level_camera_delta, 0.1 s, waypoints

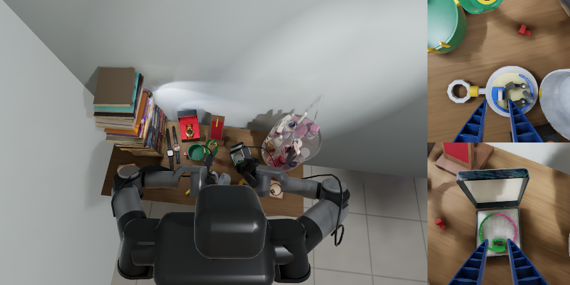R 164 1180 295, -20 83 52, 93 0 36, 26. L -28 1181 208, 8 96 25, 96 -1 -28, 28. Camera 1239, 1 95 32, 100 -1 0

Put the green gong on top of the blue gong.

R500519502500500501499 L500500500500500500499
